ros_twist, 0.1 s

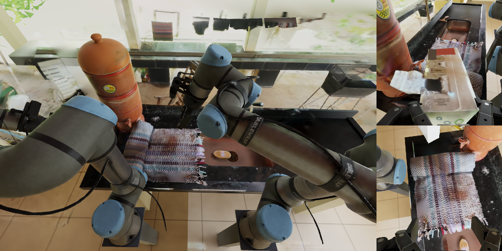R 340 52 389, 5 37 -93, 99 -14 0, 88. L 328 536 309, 27 -72 -64, -94 -34 0, 71. Camera -97 21 894, 63 0 -78, 2 -100 2

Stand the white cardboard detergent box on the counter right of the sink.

right_twist: {linear: {x: 0.000, y: 0.000, z: 0.000}, angular: {x: 0.00, y: 0.00, z: 0.00}}
right_gripper: {position: 0.088}
left_twist: {linear: {x: 0.141, y: -0.267, z: 0.014}, angular: {x: 0.05, y: 0.02, z: -0.38}}
left_gripper: {position: 0.031}
